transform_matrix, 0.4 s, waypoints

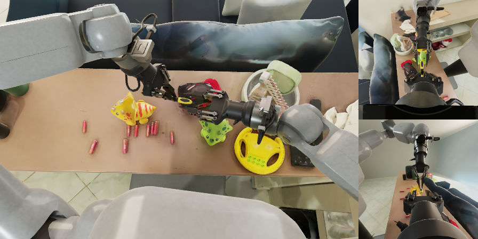R 368 -3 207, 19 93 -31, 98 -19 1, 41. L 375 31 202, -9 -49 -86, -98 19 0, 12. Camera 115 -18 892, 28 3 -96, 13 -99 0
right matrix: 0.056 0.981 0.185 0.368 0.310 -0.193 0.931 -0.003 0.949 0.006 -0.315 0.207; gripper: 0.041
left matrix: -0.165 -0.982 -0.094 0.375 -0.848 0.189 -0.494 0.031 0.503 -0.002 -0.864 0.202; gripper: 0.012

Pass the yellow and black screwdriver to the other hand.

right matrix: 0.055 0.982 0.182 0.368 0.310 -0.190 0.931 0.002 0.949 0.005 -0.315 0.204; gripper: 0.000
left matrix: -0.164 -0.982 -0.093 0.375 -0.849 0.189 -0.494 0.031 0.503 -0.002 -0.864 0.202; gripper: 0.000
